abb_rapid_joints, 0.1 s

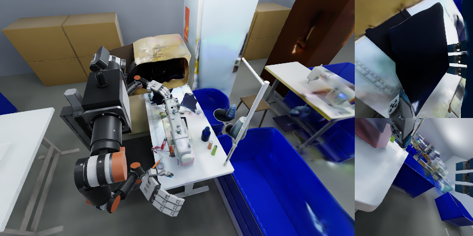R joints 85 -86 30 69 -98 -130 -31, 274 -481 109, 79 0 -62, 1 100 1, 142, tips -102 -34 150, -164 -201 127, -134 -219 125, -105 -237 123. L joints -65 -87 -140 112 -103 -87 -92, 317 404 32, 1 6 -100, 98 -20 -1, 126, tips -104 26 148, -142 183 139, -112 198 138, -80 209 137. Camera 230 -777 1038, 16 65 -74, 97 -24 0
T_ROB_R: MoveAbsJ [85.0,-85.5,30.2,69.4,-98.0,-129.6,-30.6], vmax, fine, tool0;
T_ROB_R: g_MoveTo 141.6;
T_ROB_R: Set_thumb [-101.6,-33.8,149.5];
T_ROB_R: Set_index [-164.1,-200.8,126.9];
T_ROB_R: Set_middle [-134.5,-218.5,124.8];
T_ROB_R: Set_ring [-105.3,-236.8,122.7];
T_ROB_L: MoveAbsJ [-64.8,-86.7,-140.4,111.6,-102.9,-87.2,-92.1], vmax, fine, tool0;
T_ROB_L: g_MoveTo 125.7;
T_ROB_L: Set_thumb [-104.5,26.4,148.3];
T_ROB_L: Set_index [-142.3,182.5,138.6];
T_ROB_L: Set_middle [-112.4,198.1,137.9];
T_ROB_L: Set_ring [-80.4,209.4,137.0];

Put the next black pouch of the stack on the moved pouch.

T_ROB_R: g_MoveTo 141.5;
T_ROB_R: Set_index [-163.9,-200.5,127.0];
T_ROB_R: Set_middle [-134.5,-218.6,124.8];
T_ROB_L: MoveAbsJ [-64.0,-86.6,-140.9,111.7,-103.7,-87.5,-91.8], vmax, fine, tool0;
T_ROB_L: g_MoveTo 130.7;
T_ROB_L: Set_thumb [-104.0,34.9,147.2];
T_ROB_L: Set_index [-148.3,191.6,134.7];
T_ROB_L: Set_middle [-118.1,207.4,134.2];
T_ROB_L: Set_ring [-86.3,219.8,133.7];
